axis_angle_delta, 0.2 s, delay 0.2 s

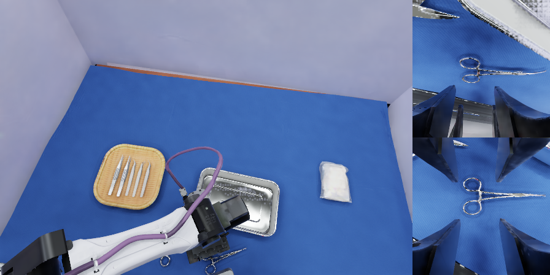R 107 -40 53, 75 39 -54, 47 -88 2, 46. L 165 -5 52, -4 -2 -100, 47 -88 -1, 47. Camera 143 -1 749, 45 7 -89, 17 -99 0

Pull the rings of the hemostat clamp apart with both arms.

right position: 0.2 0.3 0.0; rotation: 0.82 0.25 0.51 0.4; gripper: 4.5
left position: 0.1 0.1 -0.2; rotation: 0.64 -0.76 0.11 0.4; gripper: 4.6
